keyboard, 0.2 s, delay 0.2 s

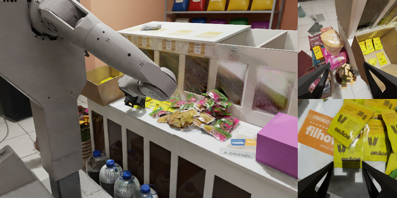R -62 521 1311, 28 80 53, 91 -5 -41, 73. L -470 286 1769, 69 69 23, 38 -7 -92, 89. Camera 534, 0 34 94, 100 0 0

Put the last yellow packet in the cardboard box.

R> a2 r11 s7 k7 q2 j3 x5
